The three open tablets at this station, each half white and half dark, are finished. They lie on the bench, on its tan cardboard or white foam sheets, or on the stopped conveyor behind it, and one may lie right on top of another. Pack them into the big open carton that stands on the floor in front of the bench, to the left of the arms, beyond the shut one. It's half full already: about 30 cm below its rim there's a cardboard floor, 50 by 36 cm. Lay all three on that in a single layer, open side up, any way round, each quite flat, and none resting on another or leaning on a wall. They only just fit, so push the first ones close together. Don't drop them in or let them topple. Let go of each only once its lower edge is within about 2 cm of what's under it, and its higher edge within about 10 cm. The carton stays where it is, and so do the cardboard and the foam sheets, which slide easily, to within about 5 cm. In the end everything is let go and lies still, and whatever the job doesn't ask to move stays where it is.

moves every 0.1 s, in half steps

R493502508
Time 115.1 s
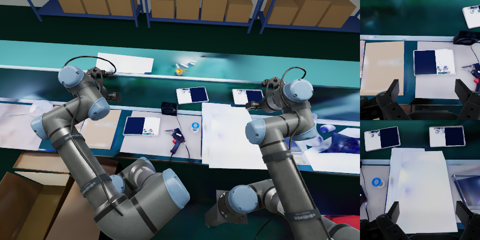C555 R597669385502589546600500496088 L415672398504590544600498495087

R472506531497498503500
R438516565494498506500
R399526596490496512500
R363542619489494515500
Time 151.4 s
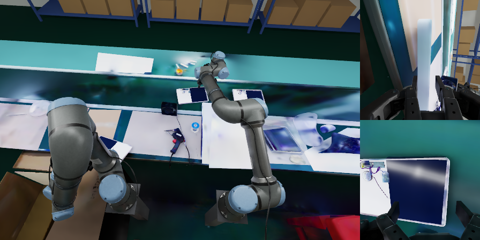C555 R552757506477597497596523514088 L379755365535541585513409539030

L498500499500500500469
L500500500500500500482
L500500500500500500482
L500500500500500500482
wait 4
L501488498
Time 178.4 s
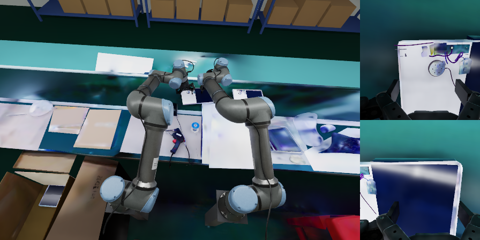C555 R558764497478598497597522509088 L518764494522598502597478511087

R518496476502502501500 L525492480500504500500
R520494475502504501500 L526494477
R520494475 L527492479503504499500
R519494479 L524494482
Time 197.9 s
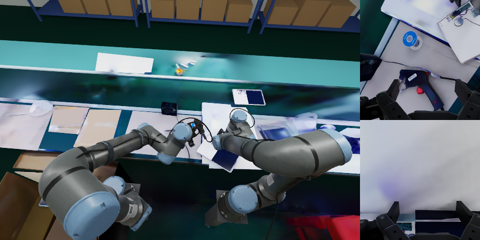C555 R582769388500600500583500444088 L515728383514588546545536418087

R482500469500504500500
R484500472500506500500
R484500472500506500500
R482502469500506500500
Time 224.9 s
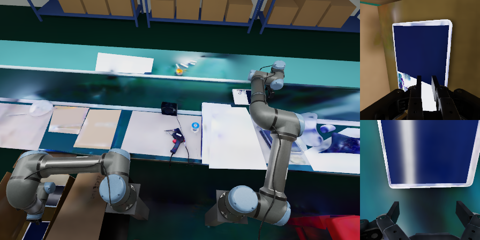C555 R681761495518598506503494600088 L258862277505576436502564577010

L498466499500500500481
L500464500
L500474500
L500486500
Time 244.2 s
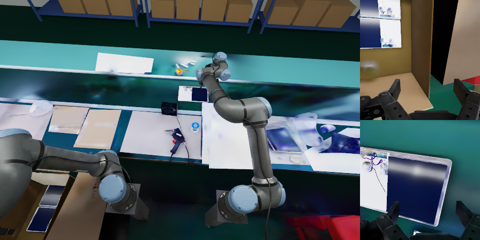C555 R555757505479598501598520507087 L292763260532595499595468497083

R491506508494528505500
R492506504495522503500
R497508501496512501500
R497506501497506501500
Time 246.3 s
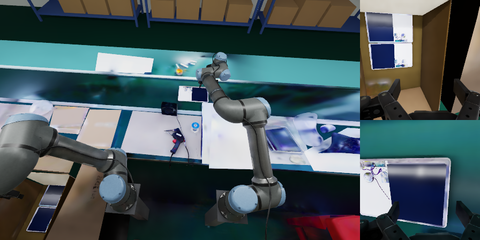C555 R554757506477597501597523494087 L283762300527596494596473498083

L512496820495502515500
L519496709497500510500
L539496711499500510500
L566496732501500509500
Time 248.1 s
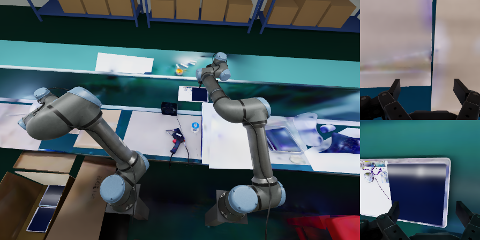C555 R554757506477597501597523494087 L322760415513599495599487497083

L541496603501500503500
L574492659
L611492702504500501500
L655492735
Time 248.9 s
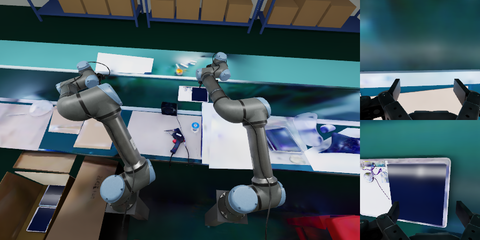C555 R554757506477597501597523494087 L370757479513599500599487497083

L716498649
L736500623501502496500
L784502611500502494500
L756500600
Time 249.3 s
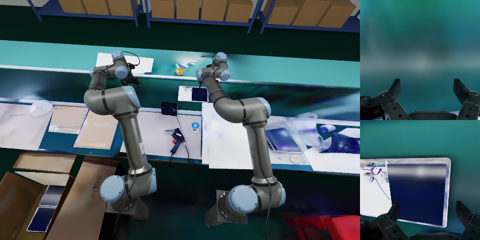C555 R554757506477597501597523494087 L418756504516599501599484495083

L754506564500500494500
L786506545500500494500
L754504537
L731504511497502495500
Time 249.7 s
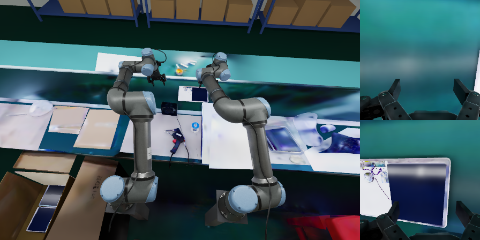C555 R554757506477597501597523494087 L463757512519598501598481495083

L731506492497502495500
L705504493
L661508481497500497500
L632506480
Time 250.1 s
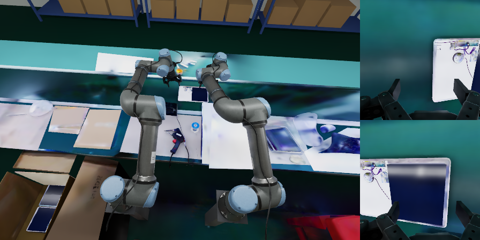C555 R554757506477597501597523494087 L497757511521598499598479494083

L634506479
L556504488
L512504495
hold
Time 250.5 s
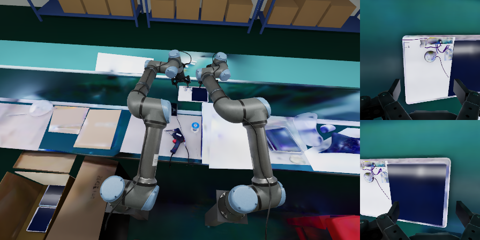C555 R554757506477597501597523494087 L509757509522598499597478495083

hold
hold
hold
R500512500 L501512503501500498492
R501524503 L501524504501500498492
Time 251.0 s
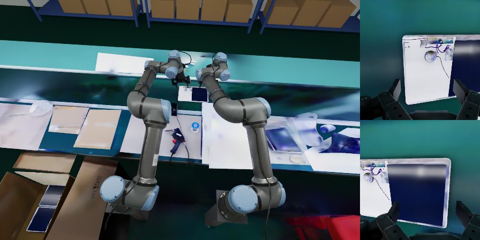C555 R554758506477597501597523494087 L509758509522598499597478494079

R502532501 L503534505499500497493
R502532501 L501536504
R500530500 L501530504
R500528500 L501526504
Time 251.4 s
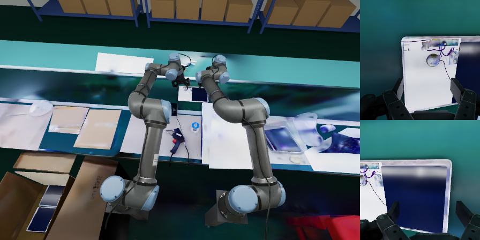C555 R554763507477597501597523494087 L510763509523597498597477495075

R501520498 L501518504
R501518498 L501518503500500500512
R500518500 L501516503500500500512
R500520500 L500520500500500500510
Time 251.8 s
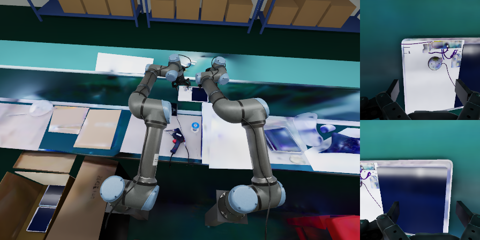C555 R554767507477597501597523494087 L510766510523597499597477495087

R500518500 L500522500
R501516498 L500518500
R501514498 L502512501
R501512498 L502510501
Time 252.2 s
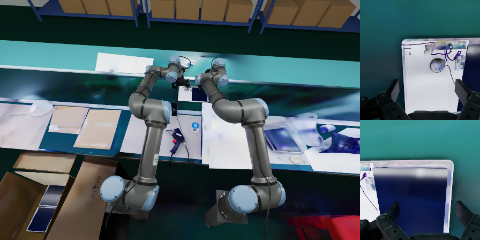C555 R554769507477597501597523494087 L510769510523597499597477495087

R500510500 L501514498
R500510500 L501514498
R501510498 L501514498
R501510498 L500510500
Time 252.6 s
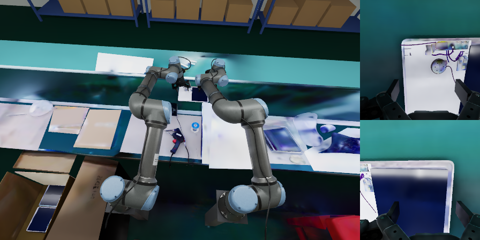C555 R554770507477597501597523494087 L510770510523597499597477495087

R499510497 L500512500
R498510499 L501510498
R501508498 L501510498
R498506499 L503506499
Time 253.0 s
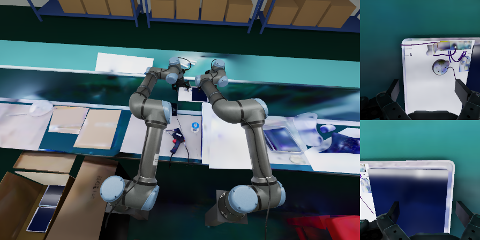C555 R554772507477597501597523494087 L510772510523597498597477495087

R496502499 L506502500
R494502500 L506504500
R492500498 L506504500
R494500500 L506504500
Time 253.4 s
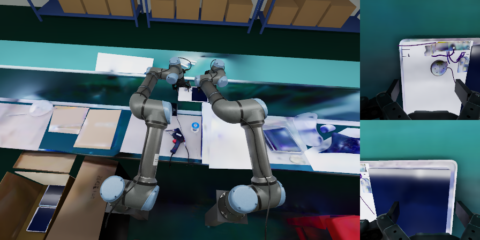C555 R553772507477597501597523494087 L511772510523597499597477495087

R494500500 L507502498
R494498500 L507502498
R494500498 L505502497
R494500500 L506502500
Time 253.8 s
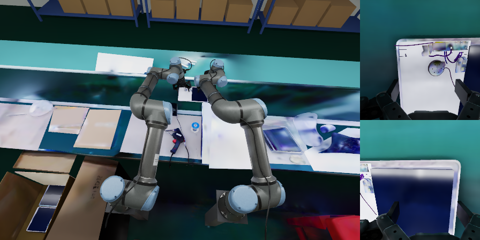C555 R552772507477597501597523494087 L512772510523597499597477495087

R496500499 L504502499
R496500499 L504502499
R496500499 L503502497
R496500499 L503502497
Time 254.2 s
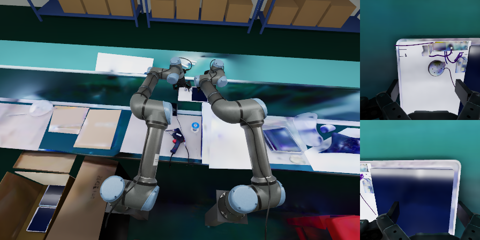C555 R552772507477597501597523494088 L512772510523597499597477495087

R496500499 L503502497
R496500499 L504498499
R496500499 L504498499
R496500499 L504498499
R496500499 L504498499
R496500499 L504498499
R496500499 L504500499
R496498499
R496500499 L504500499
R496488499 L504488499
R496476499 L504476499
R496464499 L504466499
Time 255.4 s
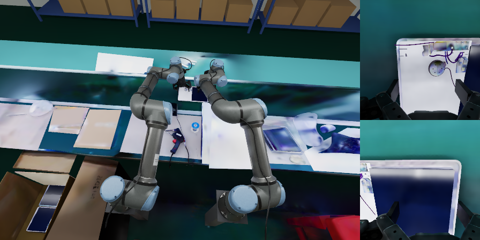C555 R552771506478597500597522494088 L512771510522597498597477495087

R497456503 L504460501
R497458503 L504462501
R497458503 L504462501
R497470503 L504474501
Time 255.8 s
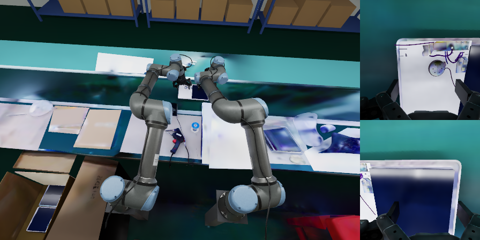C555 R552765506478597500597522494088 L512765510522597498597477495087

R497482501 L504484499
R497492501 L504494499
R496492501 L504496499
R496492501 L504496499
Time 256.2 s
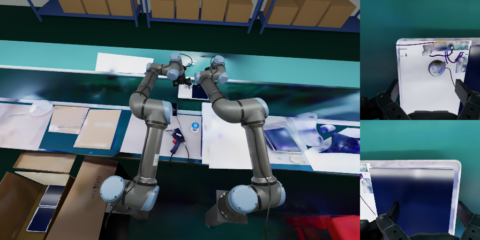C555 R552764507478597501597522494088 L512764510522597498597477495087

R497492501 L504496499
R497494501 L504498499
R497494501 L504498499
R496494501 L504498499
R496494501 L504496499
R497494501 L504496499
R497494501 L504496499
R497494501 L504496499
R504494493 L511496491
R512494483 L520496483
R518492476 L526496477
R520492477 L526496477502502501500
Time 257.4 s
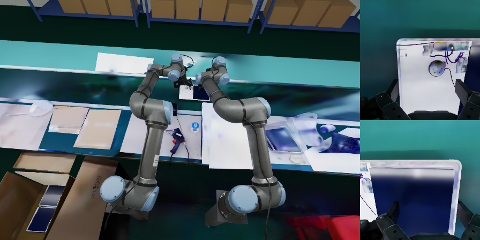C555 R554764504478597500597522494088 L514764507522597498597477495087

R516492482 L523496480
R517494480502502501500 L524496478
R517492478 L524496478
R520492475 L527496475
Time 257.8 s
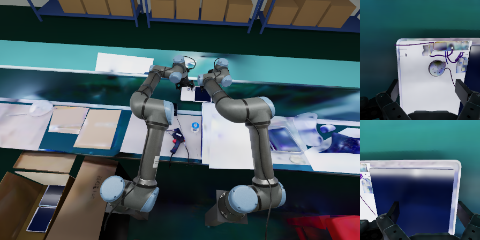C555 R558764499478597501597522493088 L518764503522598499597478494087

R520492477 L526496477501502498500
R516494482 L523496480
R517494480 L523496480
R517494478 L525496479
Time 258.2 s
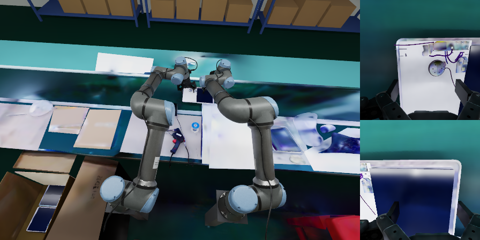C555 R561764496478597501597522493088 L521764500522597498597478494087

R520494475502502501500 L527496475500502500500
R520494477 L526496477
R516492482 L523496480
R517492480 L523496480
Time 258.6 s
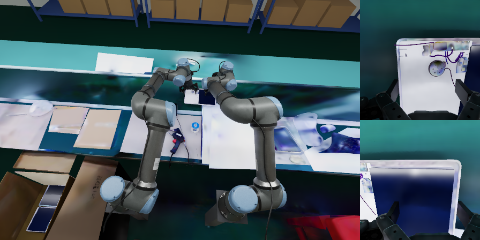C555 R565764491478597502597522492088 L525764495522598498597478493087

R517494480 L524496478
R520494475 L527496475
R520494477500502500500 L526496477500502500500
R517494480 L523496480
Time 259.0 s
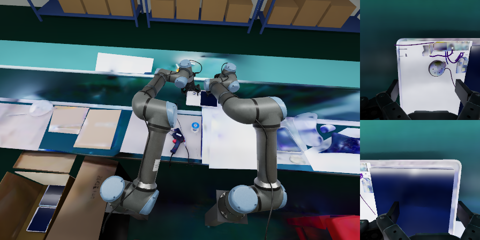C555 R569764487478598502597522492088 L529764491522598498597478492087

R516494482 L523496480
R517494480 L524496476
R520494477 L527496475501502498500
R520494475 L527496475
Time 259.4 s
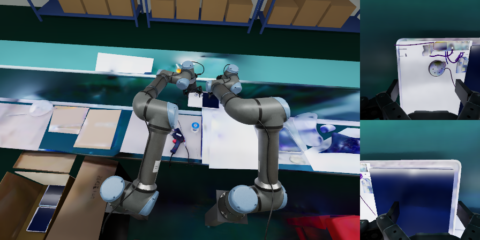C555 R572764483478598502597522491088 L532764487522598498597478492087

R517494480 L523496480
R517494480 L523496480
R517494480502502501500 L523496480
R520494475 L527496475500502500500
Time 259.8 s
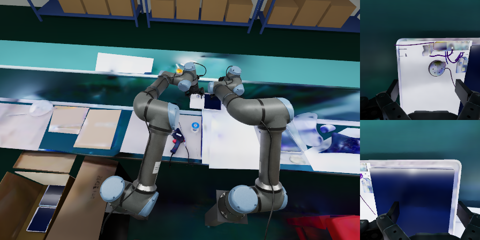C555 R576764479478598502597522491088 L536764484522597497597478492087

R520494477 L527496475
R517494480 L523496480
R517494480 L523496480
R517494478 L524496478503502499500
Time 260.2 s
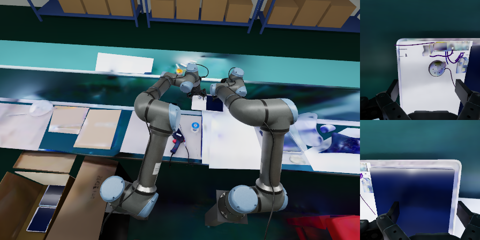C555 R579764475478598502597522490088 L539764480522598497597478491087

R520496477499502502500 L527496475
R520496477 L527496475
R517494480 L523496480
R515494479 L521498479
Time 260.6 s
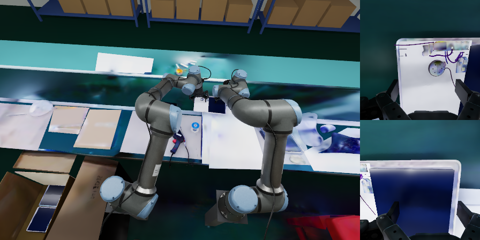C555 R583764471478597502597522489088 L543764476522598498597478490087

R517494480 L523496480500502500500
R520496477 L526496477
R520494477 L527496475
R515494479502502501500 L521496479
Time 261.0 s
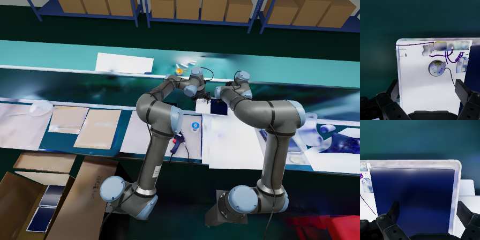C555 R586764467478597502597522489088 L546764472522598497597478490087

R515494479 L521496479
R517496478 L524496478501502498500
R520496477 L527496475
R520496477 L527496475
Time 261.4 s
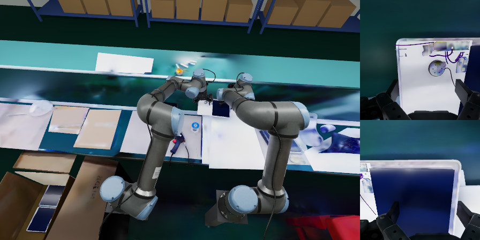C555 R590764463478597502597522488088 L550764468522598497597478489087

R517494480 L523496480
R517494480 L524496478
R517494478500502500500 L524496478500502500500
R520496477 L527496475
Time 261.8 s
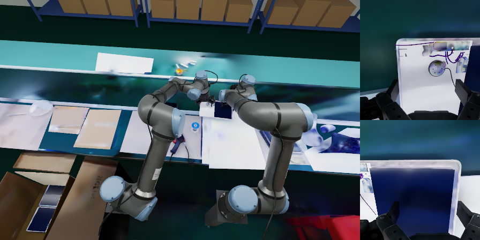C555 R594764458478597502597522488088 L554764464522598497597478489087

R520496475 L527496475
R517496480 L523496480
R517496480 L523496480
R517496480 L524496478501502498500
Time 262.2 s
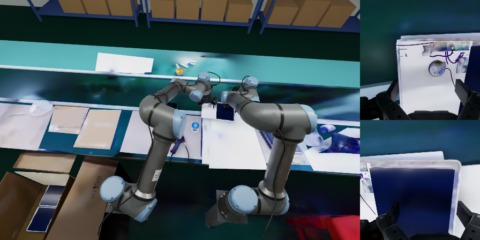C555 R597764454478598502597522487088 L557764460522598497597478488087

R520496475 L527496475
R520494475502502501500 L527496475
R517494480 L523496480
R517496480 L522496477
